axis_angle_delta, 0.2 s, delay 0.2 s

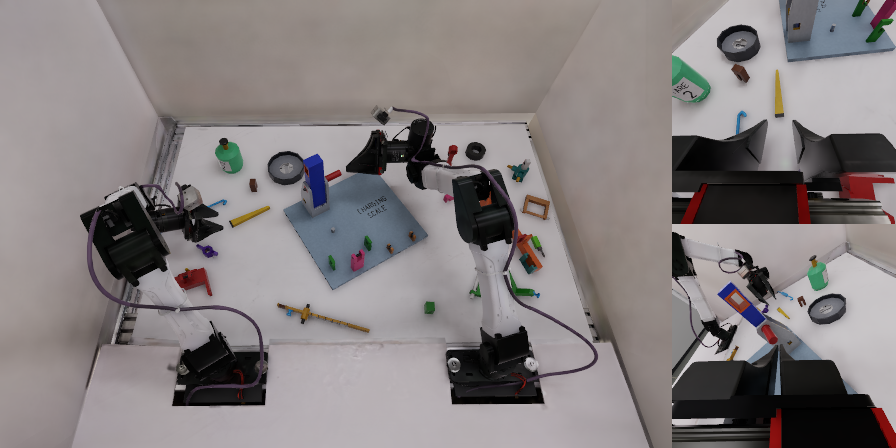R 478 7 133, -2 100 1, 86 2 -51, 2. L 364 362 58, 40 -85 -35, -91 -42 -2, 42. Camera -169 41 950, 50 1 -87, -1 -100 -1

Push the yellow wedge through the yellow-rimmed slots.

right position: 0.0 0.0 0.0; rotation: 0.27 -0.96 0.03 0.1; gripper: 0.2
left position: 0.2 0.5 0.1; rotation: -0.89 -0.19 0.42 6.0; gripper: 4.4
